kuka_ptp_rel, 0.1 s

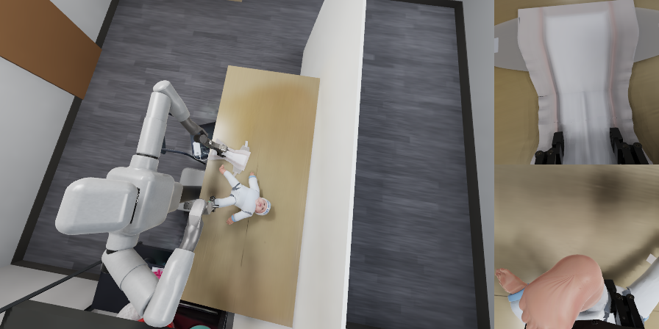R joints 114 13 -121 -110 7 -12 57, 282 -5 224, 0 0 -100, -19 98 0, 53. L joints -26 92 94 -116 -76 -10 19, 256 371 38, 58 -11 -81, -19 -98 -1, 49. Camera 474 131 1166, -3 15 -99, 99 16 0

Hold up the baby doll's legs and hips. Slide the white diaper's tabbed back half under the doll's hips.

R: GRIP(29.9)
L: PTP_REL {A1 0.08, A2 -0.25, A3 0.06, A4 -0.67, A5 0.27, A6 0.16, A7 0.90}
L: GRIP(36.1)
